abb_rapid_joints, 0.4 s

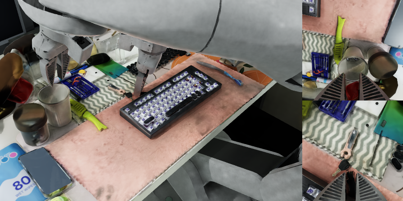R joints -2 0 -99 -48 123 -61 -33, 575 82 18, 19 13 -97, 55 -84 0, 20. L joints -34 54 129 -85 22 -40 -51, 615 332 170, 31 6 -95, -26 96 -3, 29. Camera -95 594 723, 57 -48 -67, -64 -77 0
T_ROB_R: MoveAbsJ [-1.7,-0.1,-99.2,-48.3,123.2,-60.6,-32.6], vmax, fine, tool0;
T_ROB_R: g_MoveTo 19.5;
T_ROB_L: MoveAbsJ [-33.7,54.1,129.4,-85.0,21.5,-40.1,-50.6], vmax, fine, tool0;
T_ROB_L: g_MoveTo 29.0;

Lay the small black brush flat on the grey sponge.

T_ROB_R: MoveAbsJ [-1.7,-0.2,-99.2,-48.6,123.2,-60.7,-33.1], vmax, fine, tool0;
T_ROB_R: g_MoveTo 12.9;
T_ROB_L: MoveAbsJ [-35.7,55.2,129.5,-87.5,19.6,-39.8,-53.0], vmax, fine, tool0;
T_ROB_L: g_MoveTo 29.7;
